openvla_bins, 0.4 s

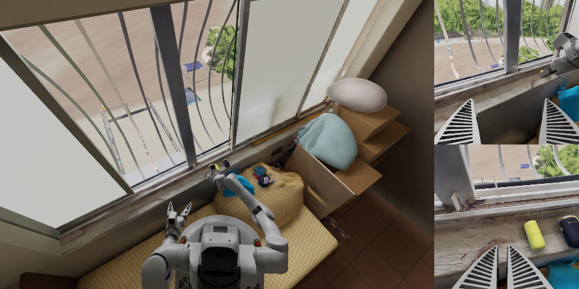R -51 228 1431, -22 0 97, 93 -31 21, 15. L -234 383 1165, 3 -47 88, 100 0 -3, 119. Camera 1675, -1 -64 -77

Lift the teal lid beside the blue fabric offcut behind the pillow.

155 160 133 148 145 156 20 128 128 128 128 128 128 253
